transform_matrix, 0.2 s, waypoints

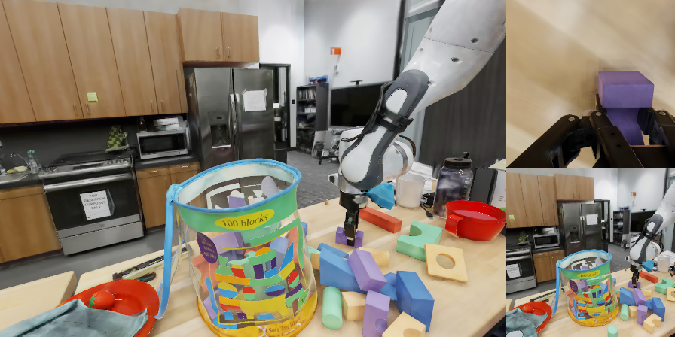R 480 -32 16, 0 -1 -100, -43 90 -1, 32. Camera 113 556 437, 80 -53 -27, -57 -82 -7
matrix: -0.905 -0.425 -0.004 0.480 -0.425 0.905 -0.014 -0.032 0.009 -0.010 -1.000 0.016; gripper: 0.032

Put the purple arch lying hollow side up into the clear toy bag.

matrix: -0.901 -0.434 -0.002 0.483 -0.434 0.901 0.005 -0.029 -0.001 0.005 -1.000 0.016; gripper: 0.000
